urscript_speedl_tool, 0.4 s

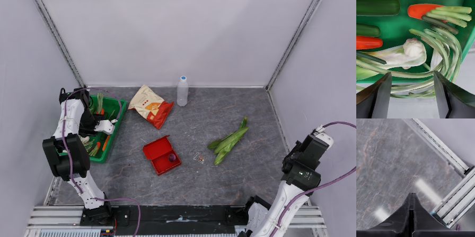R 441 717 309, 53 64 55, 72 0 -69, 0. L -404 842 500, 0 100 0, -14 0 -99, 51. Camera 981, 1 83 56, 100 -2 0

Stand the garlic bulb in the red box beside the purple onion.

speedl(in_tool([0.000, 0.000, 0.000, 0.00, 0.00, 0.00]), a=5) # right
rq_move(255) # right
speedl(in_tool([0.001, 0.000, 0.001, 0.00, 0.00, 0.00]), a=5) # left
rq_move(105) # left
